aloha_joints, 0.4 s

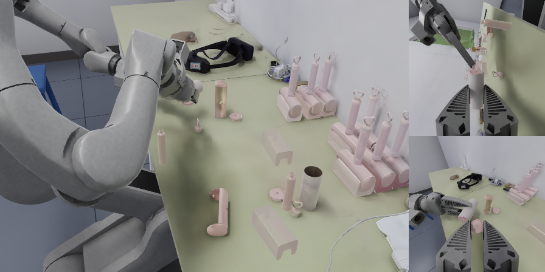R joints -61 -42 -49 -134 71 -57 -28, 422 111 129, 42 62 -66, 79 -61 -7, 36. L joints 106 62 18 -86 54 -34 40, 441 196 104, 68 -73 -8, -13 -1 -99, 41. Camera 161 -839 677, 26 78 -57, 95 -31 0
[1.848, 1.075, 0.313, -1.499, 0.946, -0.600, 0.691, 0.34, -1.060, -0.737, -0.855, -2.334, 1.242, -0.997, -0.485, 0.30]

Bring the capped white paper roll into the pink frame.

[1.917, 1.074, 0.280, -1.584, 1.285, -0.252, 0.800, 0.21, -1.032, -0.749, -0.825, -2.342, 1.264, -0.991, -0.434, 0.15]
